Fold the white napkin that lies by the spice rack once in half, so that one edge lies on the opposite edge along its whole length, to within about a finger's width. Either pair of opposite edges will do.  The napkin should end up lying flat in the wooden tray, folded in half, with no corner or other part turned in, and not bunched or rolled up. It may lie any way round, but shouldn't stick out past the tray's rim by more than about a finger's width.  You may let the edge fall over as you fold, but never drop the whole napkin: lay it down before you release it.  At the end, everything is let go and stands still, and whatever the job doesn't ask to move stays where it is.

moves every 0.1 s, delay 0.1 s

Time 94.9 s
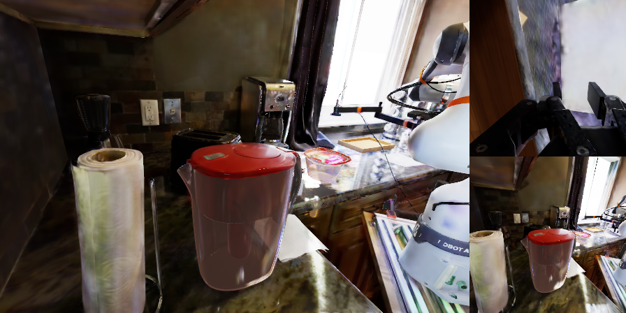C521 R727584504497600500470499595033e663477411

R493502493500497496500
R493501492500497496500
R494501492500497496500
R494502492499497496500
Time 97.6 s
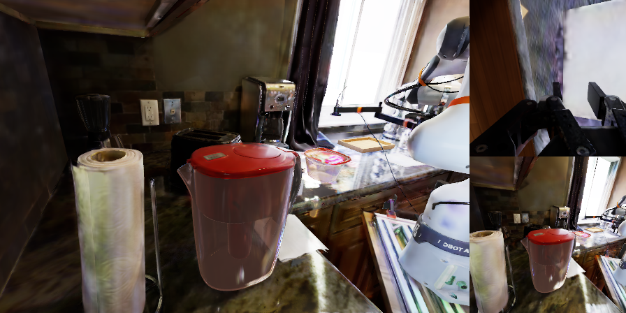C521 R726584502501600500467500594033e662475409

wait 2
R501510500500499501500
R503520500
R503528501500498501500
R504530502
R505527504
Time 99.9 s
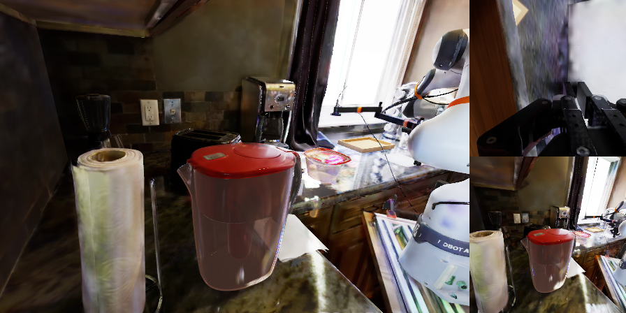C521 R727599503501600500465500594009e666481414

R499504498500500501492
R499504498500500501492
R499504498500500501492
R499504498
R499504498
R499504498
R499504498
R499504498
R499504498
R499504498
R499504498
R499504498
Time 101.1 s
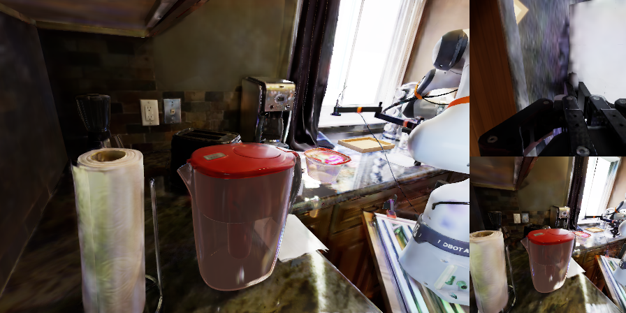C521 R727599503501600500465500594009e666480413

R499504498
R499504498
R499504498
R499504498
R499504498
R499504498
R499504498
R499504498
R498489501502501501492
R497474503504501502492
R495461507507501503492
R493449511510501504492
R490440517513500505492
R487438521514499506492
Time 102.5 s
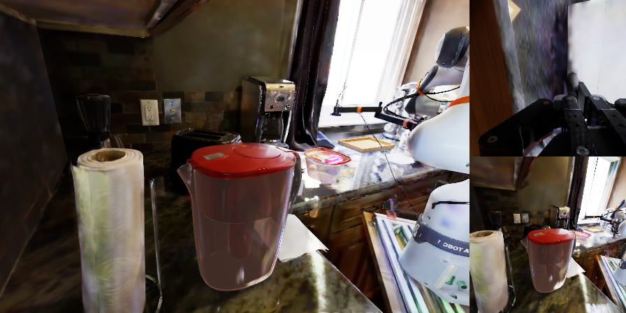C521 R727592506498600507465493593009e666478411

R484441525515498506492
R482445528515498506492
R480450532515498506492
R480453536515498506492
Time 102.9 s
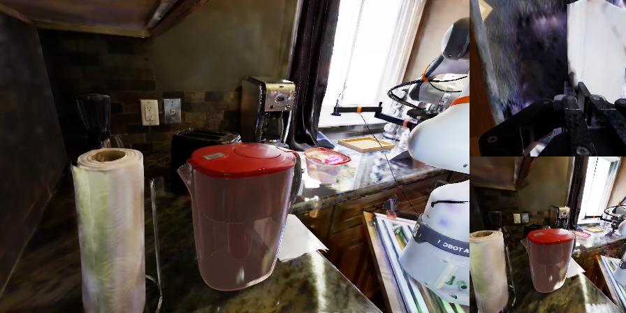C521 R724579515493597522464477591009e665475407

R485464526510499505492
R491474515506499503492
R495481506503500502492
R496485503
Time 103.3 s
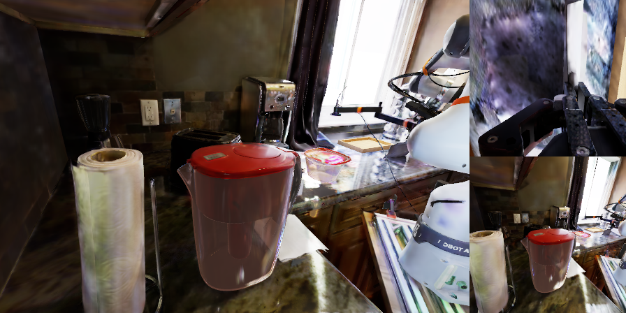C521 R721573521490595529464470588009e665474407

R496485502
R495485502
R496487501
R496490499
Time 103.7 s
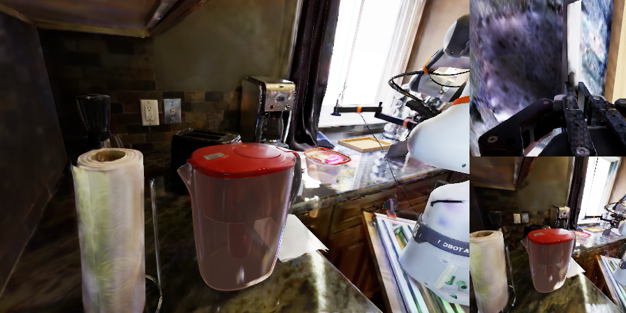C521 R721571522489595530465468588009e665474406

R496494497
R497497496
R498500496
R499502497
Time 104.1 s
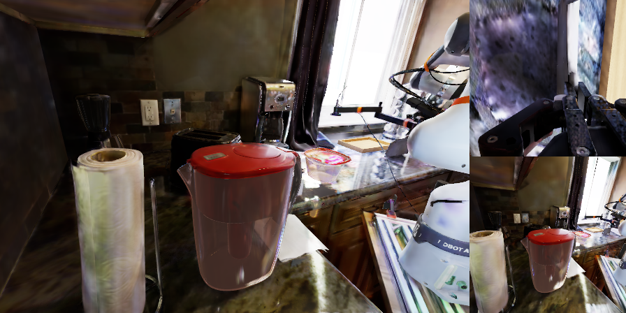C521 R720569522489595531465467588008e664473406

R499502498
R499502499
hold
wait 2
R496495513504498502492
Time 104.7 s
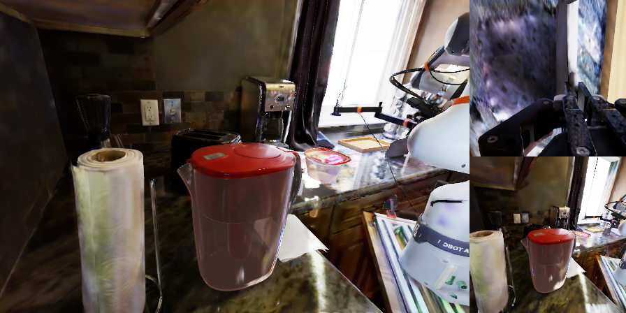C521 R720569521488595530465468588009e664473405

R492489527509497503492
R493488529509497503492
R495486538511498503492
R496486545511498503492
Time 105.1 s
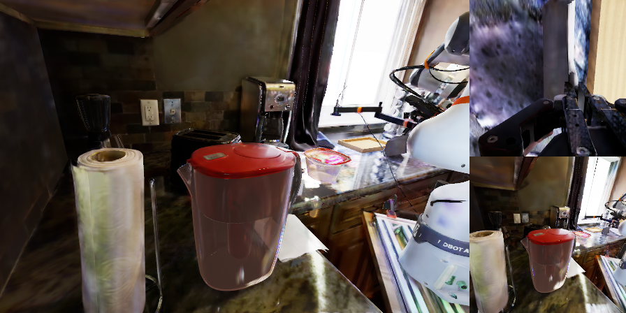C521 R716566526483592536463461584009e665473406

R499490541510499503492
R499493546510499502492
R497496549510500503492
R499498544509500502492
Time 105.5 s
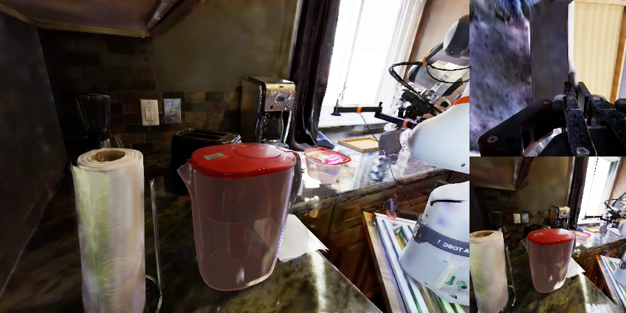C521 R712562536478588543463452580009e666476408

R497500547508501502492
R495503550508502501492
R497503544507502500492
R494506548507502501492
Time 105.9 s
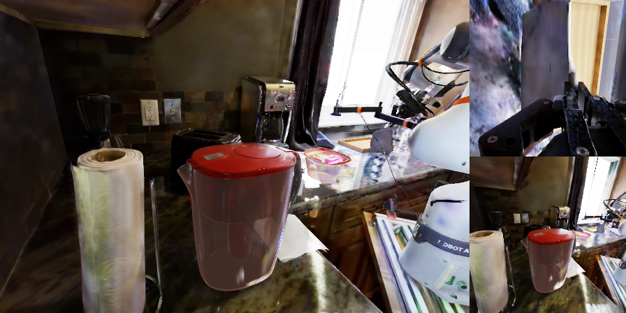C521 R708562546476585547463447576009e668480412

R491508551507503501492
R495507543505503501492
R494510545505504501492
R493512548505504501492
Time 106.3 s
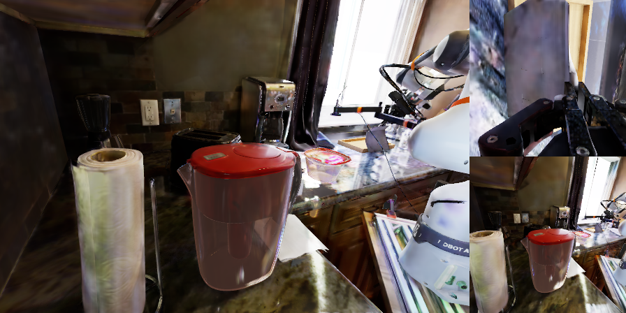C521 R703563555474582550463443574009e668486417

R493517551505504500492
R492521552504504500492
R497519541503504499492
R501522536502504499492
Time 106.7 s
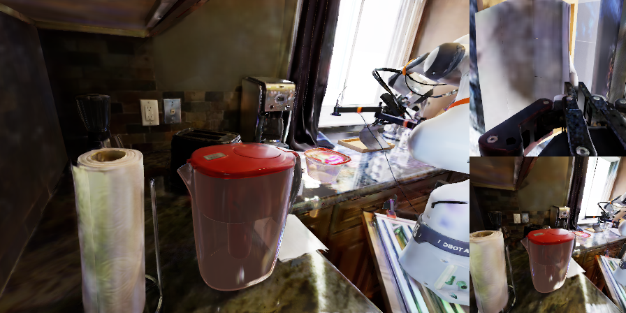C521 R698567565472580553465440572009e668493423

R505523530501504498492
R506523527500504497492
R506519522500504497492
R506519519500504497492
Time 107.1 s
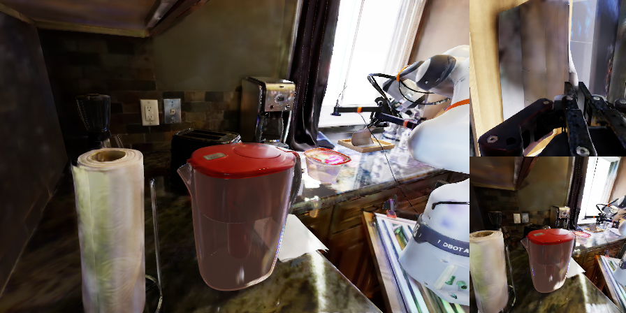C521 R697572571471579554466439571009e668500427

R507517515500504496492
R508516513499504496492
R508516513499504496492
R507516513499504496492
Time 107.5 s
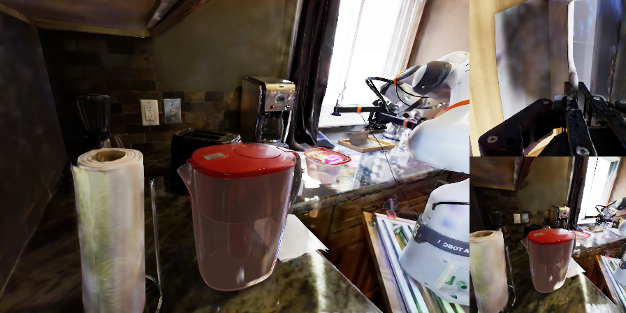C521 R696575572471579554466438571009e668504429

R507517512499503496492
R506517511499503496492
R507514510499503496492
R507511509499504496492
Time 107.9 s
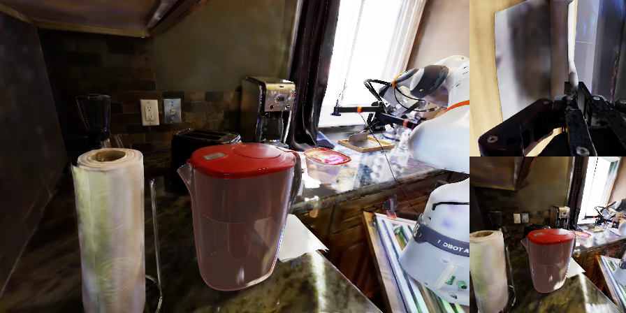C521 R696578574471579554466438571009e668507430

R508509508500504496492
R508507508500504496492
R508507508500504496492
R507507507499503496492
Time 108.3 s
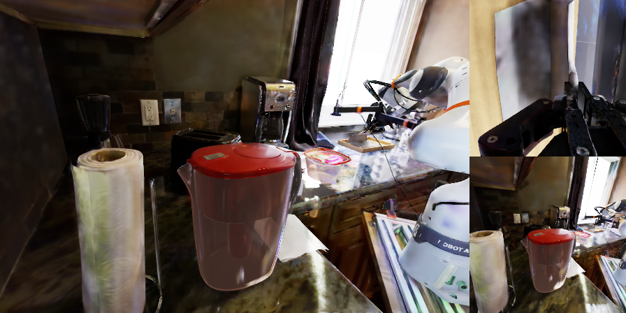C521 R696578574471579555466438571009e668508430

R506507507499503496492
R504505506500502498492
R503503504
R502501501
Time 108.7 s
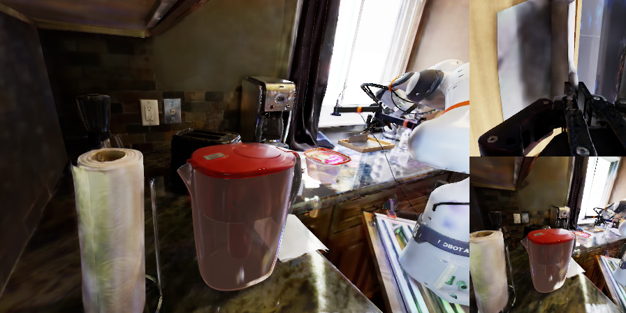C521 R697580576475580555466440572009e667510431

R502499499
R501498498
R500498498
R499499498
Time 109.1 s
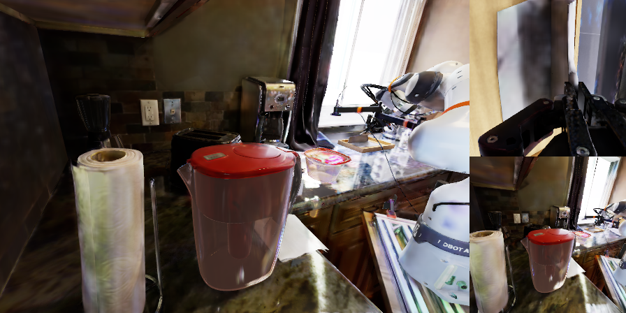C521 R698580576475580555466439572009e667511431

R499500498
R499500498
R499500498
R499500498
R499500498
R503506489496500499492
R507512480493500497492
R510519473489499496492
R509521469488499495492
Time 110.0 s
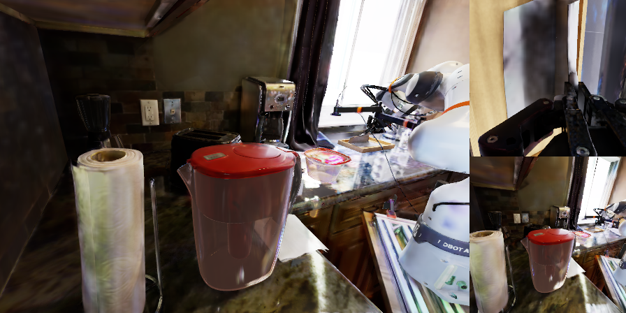C521 R700583574477582553465443574009e667511431

R505515474490499496492
R502513477491499497492
R500512480491499497492
R499513481491499497492
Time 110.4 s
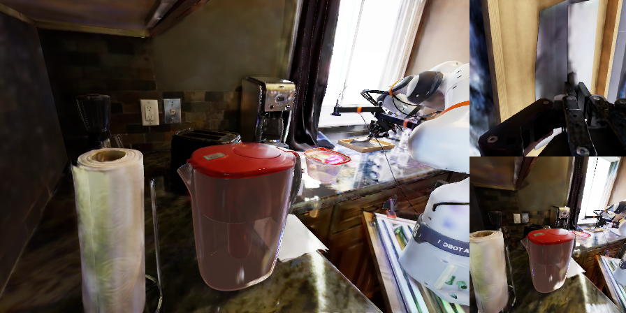C521 R703588569480586547463449578009e668510431

R498511484492500498492
R497509487493500498492
R497508489494500498492
R497509490494499498492
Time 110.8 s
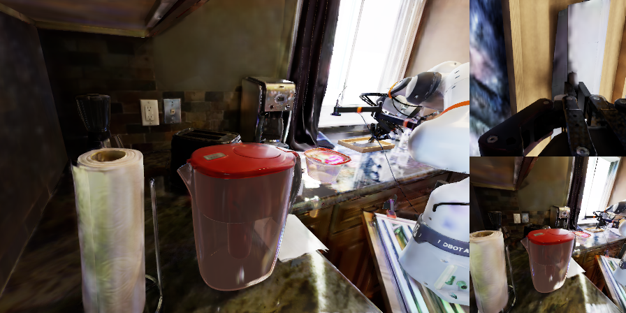C521 R704591566482589542463454581009e667510431

R497509490494499499492
R498510490495499499492
R498509493496499499492
R498507494496499499492
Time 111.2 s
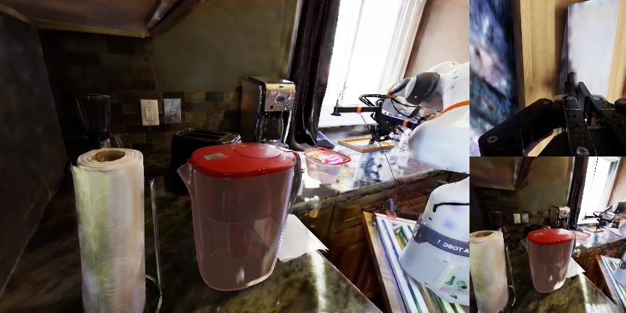C521 R704593565483590540462457582009e667510431

R497505496497499499492
R496504497
R496503497
R497503497
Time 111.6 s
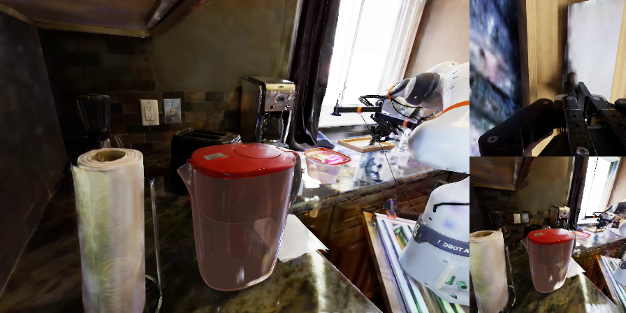C521 R704594564483591539462458582009e667510432

R497502497
R498501498
hold
hold
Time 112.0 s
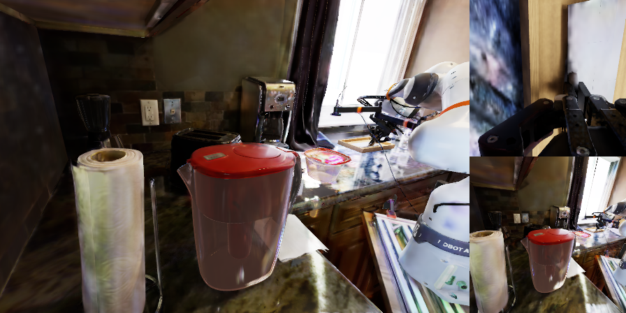C521 R703595564483591537461459583009e666511432

hold
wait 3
R500499500500500500516
R500499500500500500516
R500499500500500500515
